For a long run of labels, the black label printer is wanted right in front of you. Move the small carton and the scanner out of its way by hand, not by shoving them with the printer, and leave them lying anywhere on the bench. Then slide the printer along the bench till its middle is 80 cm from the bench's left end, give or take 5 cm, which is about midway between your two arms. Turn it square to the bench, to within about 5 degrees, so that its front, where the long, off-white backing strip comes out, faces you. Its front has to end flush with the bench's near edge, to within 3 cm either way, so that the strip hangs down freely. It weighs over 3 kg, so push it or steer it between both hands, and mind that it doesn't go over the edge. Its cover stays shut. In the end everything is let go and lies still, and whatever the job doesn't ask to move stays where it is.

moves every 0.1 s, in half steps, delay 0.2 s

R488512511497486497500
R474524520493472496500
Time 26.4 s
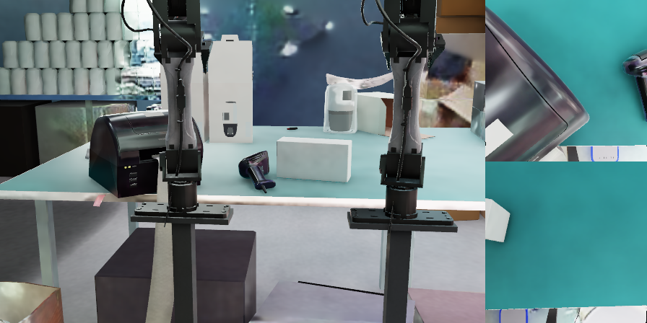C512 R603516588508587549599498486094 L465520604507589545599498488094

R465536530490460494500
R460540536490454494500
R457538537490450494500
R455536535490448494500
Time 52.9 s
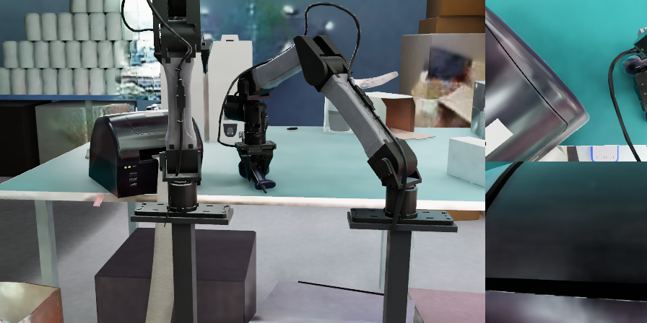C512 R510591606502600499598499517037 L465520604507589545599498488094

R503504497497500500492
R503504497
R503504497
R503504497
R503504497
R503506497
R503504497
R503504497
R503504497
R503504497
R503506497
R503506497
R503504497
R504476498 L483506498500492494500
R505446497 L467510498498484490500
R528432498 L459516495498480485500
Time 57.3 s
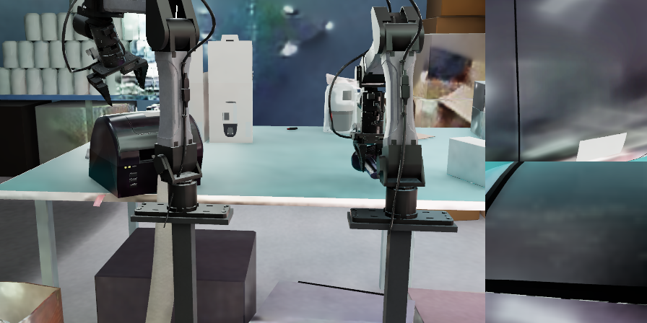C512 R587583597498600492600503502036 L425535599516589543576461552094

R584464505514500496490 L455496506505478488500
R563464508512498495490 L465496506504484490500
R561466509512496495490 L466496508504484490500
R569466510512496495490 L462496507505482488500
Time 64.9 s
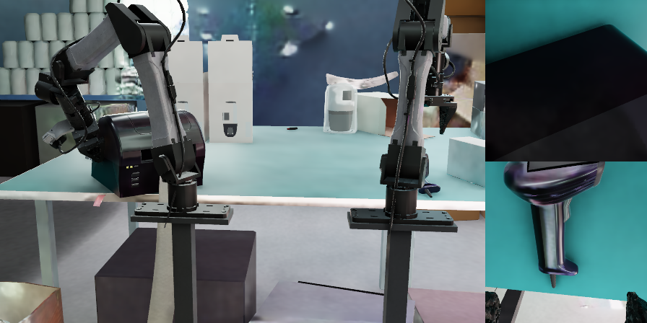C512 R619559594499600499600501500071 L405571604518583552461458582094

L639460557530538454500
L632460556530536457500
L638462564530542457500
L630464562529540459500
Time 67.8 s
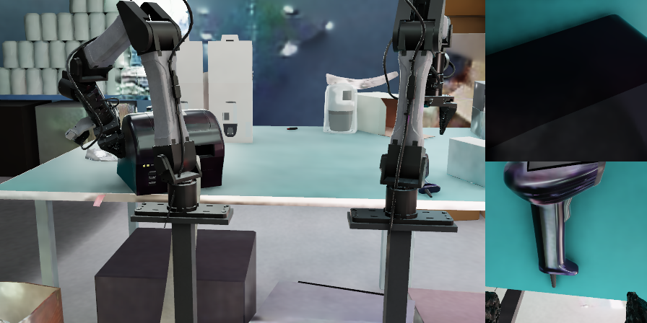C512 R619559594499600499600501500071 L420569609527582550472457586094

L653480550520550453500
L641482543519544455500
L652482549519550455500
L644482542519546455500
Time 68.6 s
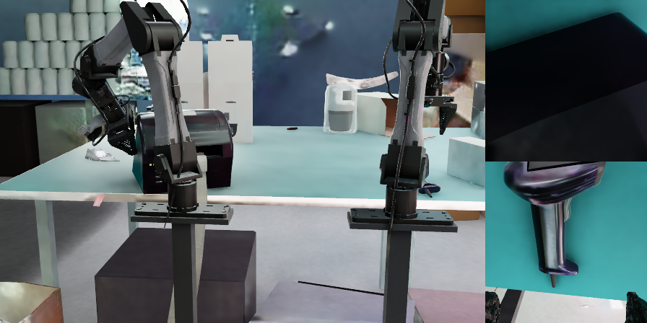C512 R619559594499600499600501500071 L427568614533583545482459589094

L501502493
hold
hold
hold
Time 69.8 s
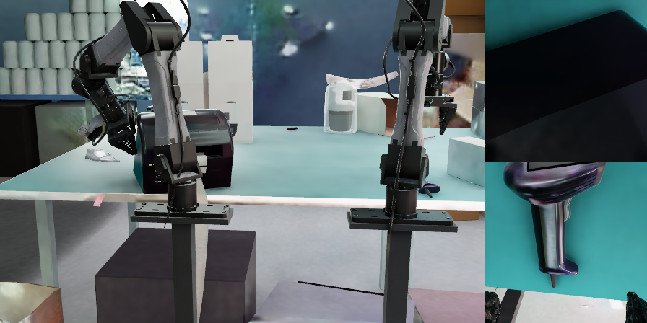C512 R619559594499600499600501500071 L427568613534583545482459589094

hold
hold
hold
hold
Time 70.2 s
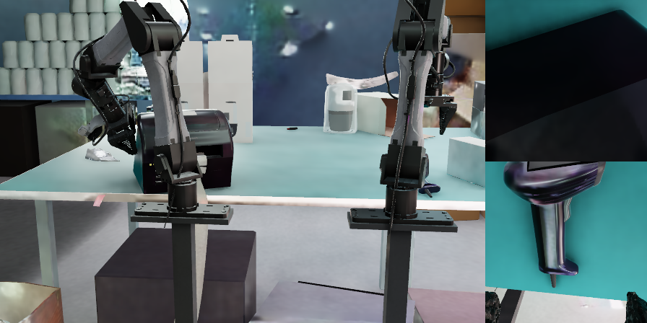C512 R619559594499600499600501500071 L427568613534582545482459589094

hold
hold
hold
hold
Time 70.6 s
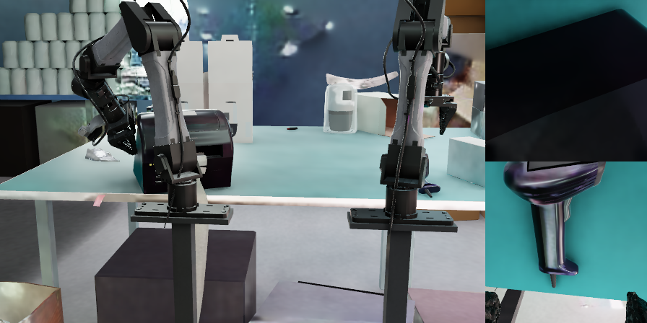C512 R619559594499600499600501500071 L427568613535582545482459589094

hold
hold
hold
hold
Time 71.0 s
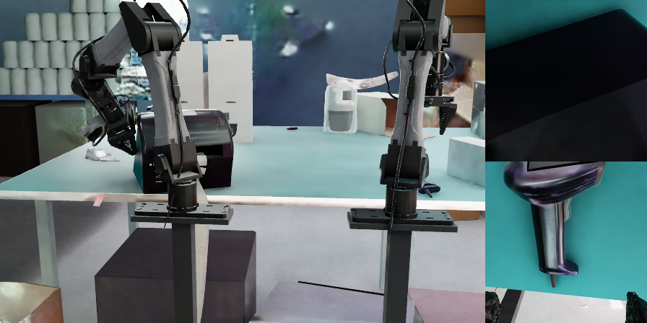C512 R619559594499600499600501500071 L427568613535582545481459589094

hold
hold
hold
hold
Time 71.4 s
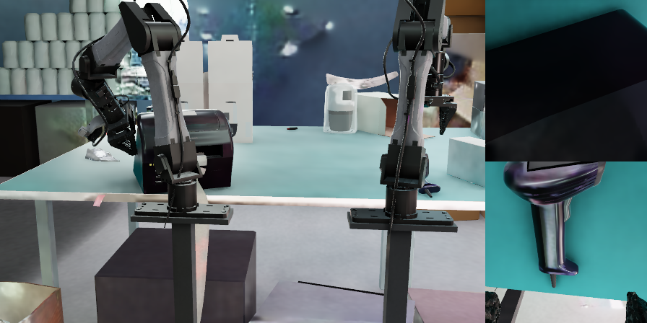C512 R619559594499600499600501500071 L427568613535582545481459589094

hold
hold
L497514500506498502500
L494528500512494505500
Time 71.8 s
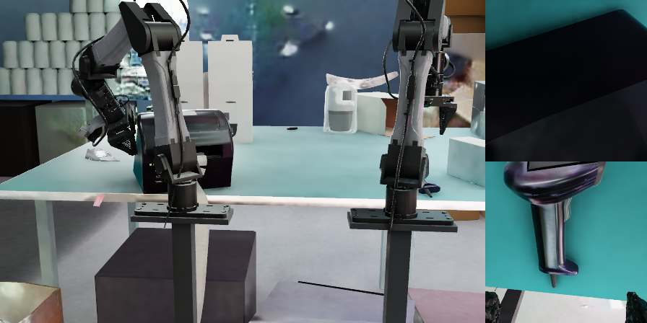C512 R619559594499600499600501500071 L427568613535582545481459589094

L511526496508496499500
L528510490504498493500
L545488494505504486500
L566480495507510480500
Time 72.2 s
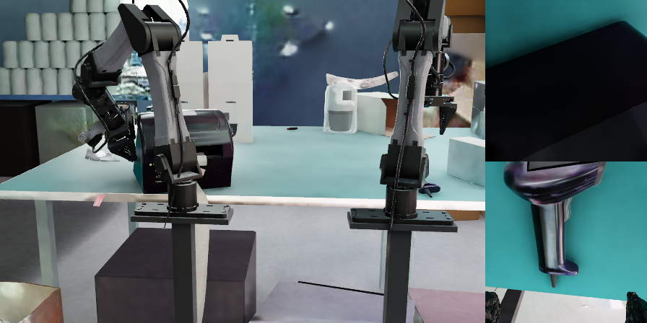C512 R619559594499600499600501500071 L426572614533582548482456588094

L588470498511516472500
L613460496512522462500
L630456501515530459500
L649450504516536455500
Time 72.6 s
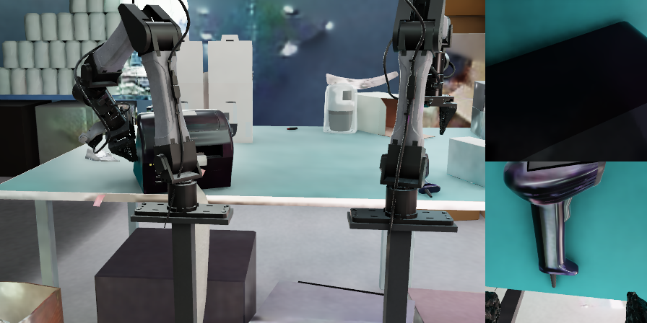C512 R619559594499600499600501500071 L427572614533581548480456588094

L646452507517536456500
L642452508520536456500
L651454516522540458500
L500500500500500500500
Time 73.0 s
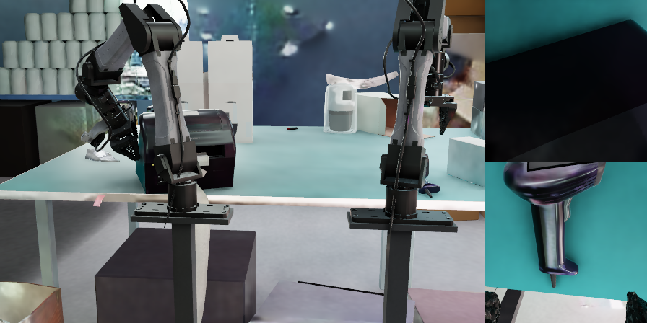C512 R619559594499600499600501500071 L429572613535583544481460590094

L500500500500500500500
L508498499
L510498501
L510498501
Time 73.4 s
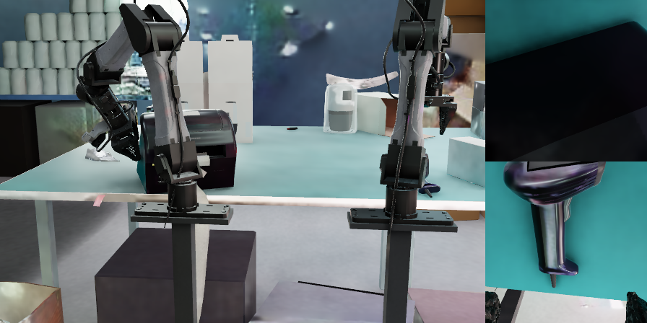C512 R619559594499600499600501500071 L429572613535583543481461590094

L510498501
L510498501
L510498501
L510498501
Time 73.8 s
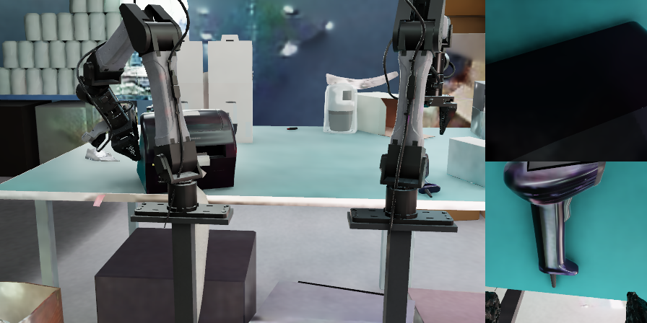C512 R619559594499600499600501500072 L429572613535583543481461590094

L508498499
L508498499
L508498499
L508498499
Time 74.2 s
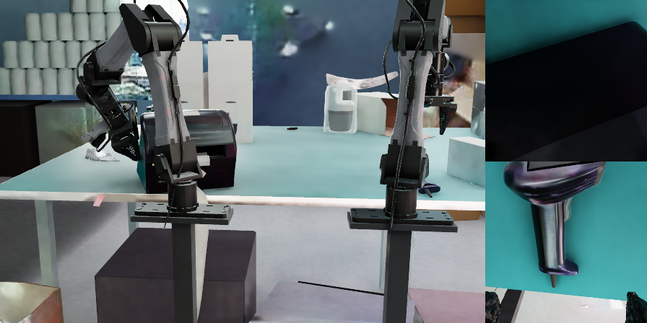C512 R619559594499600499600501500072 L429572613535583543481461590094

L538492502511506494500
L567484503521510489500
L568484502520510486500
L594472500515518474500
L618462500516526461500
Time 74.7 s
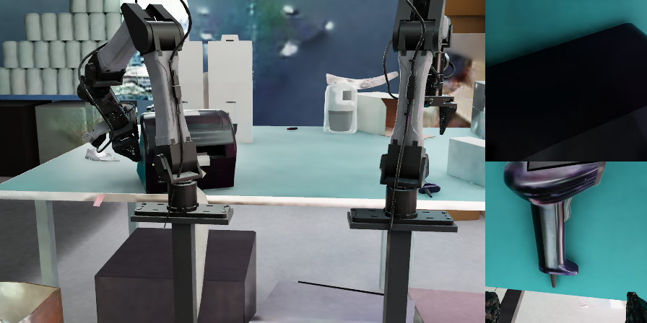C512 R619559594499600499600501500072 L429572613531582547481457588094

L636456503514532457500
L655452506516538452500
L649452509519538455500
L650456518522542458500
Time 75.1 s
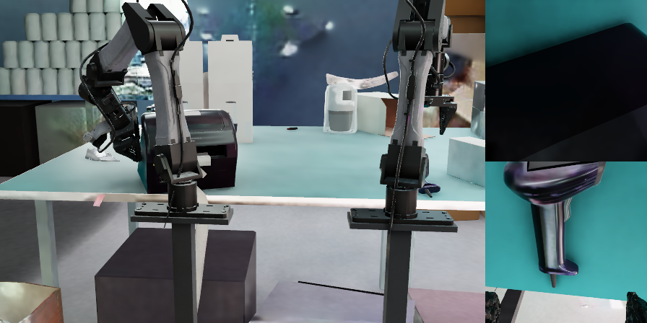C512 R619559594499600499600501500072 L432572613534583544482459590094

L500500500500500500500
L500500500500500500500
L497498495
L498498496
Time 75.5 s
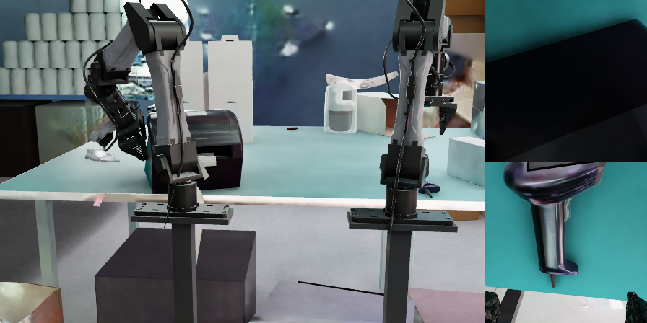C512 R619559594499600499600501500072 L434572613536583543483460590094

L498498496
L493498505510500504500
L488498513517498507500
L502498510516500503500
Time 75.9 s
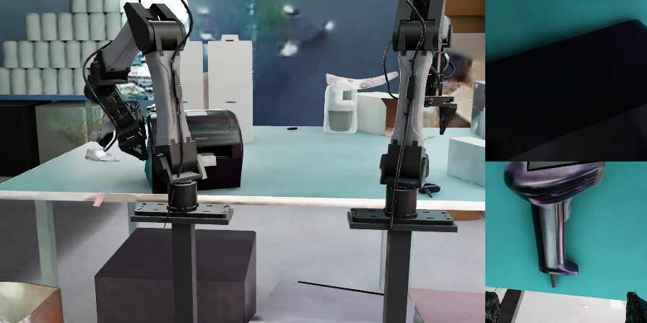C512 R619559594499600499600501500072 L434572613537583543484461590094

L516492506510500501500
L537482501508504491500
L557476499509510484500
L579466501511516475500
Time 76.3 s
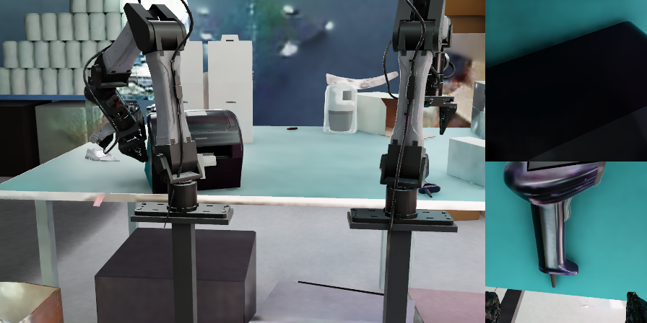C512 R619559594499600499600501500072 L434573614535581546484457589094

L605456499514522467500
L622452504513528461500
L641446504514534457500
L635448507517534456500
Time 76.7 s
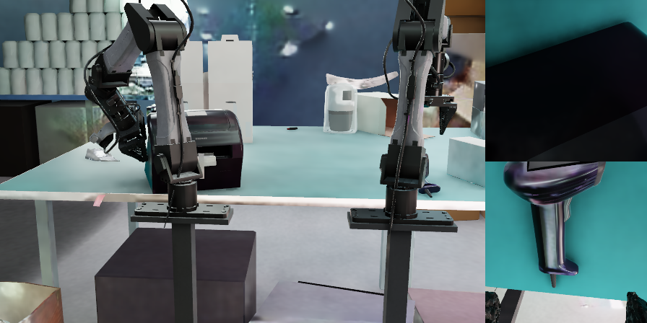C512 R619559594499600499600501500072 L434573614535582545484458589094

L641450516520540459500
L644452521522544460500
L652454528520548462500
L637458523520542462500
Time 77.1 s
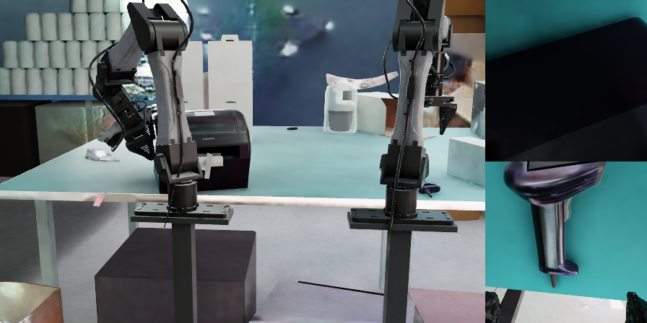C512 R619559594499600499600501500072 L441572614541582540488461591094

L637460520519544463500
L641462516516544464500
L650464515515548462500
L661464509513552461500
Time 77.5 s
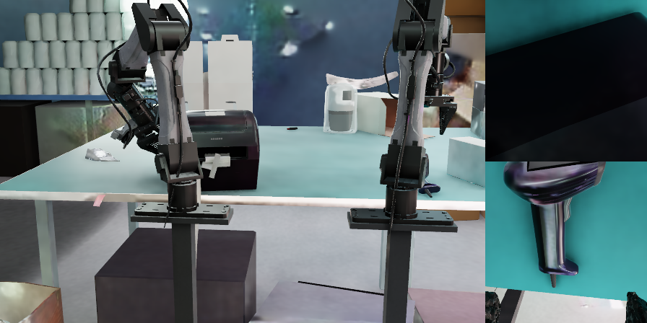C512 R619559594499600499600501500072 L450571618546582534500461592094

L500500500500500500500
L500500500500500500500
L493500493
L493500493
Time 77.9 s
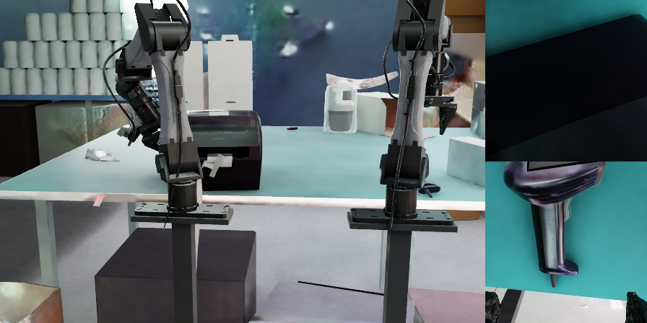C512 R619559594499600499600501500072 L452570619547583532504462592094

L493500493
L521492489511502494500
L548484482521506489500
L548484482518506489500
